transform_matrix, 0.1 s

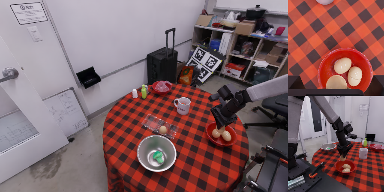R 319 -126 131, 31 -14 -94, -38 -92 2, 40. Camera 227 494 761, 58 -51 -63, -69 -72 -5
matrix: 0.872 -0.380 0.309 0.319 -0.352 -0.925 -0.143 -0.126 0.340 0.016 -0.940 0.131; gripper: 0.040

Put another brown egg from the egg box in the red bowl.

matrix: 0.908 -0.243 0.342 0.290 -0.227 -0.970 -0.087 -0.137 0.353 0.002 -0.936 0.133; gripper: 0.037
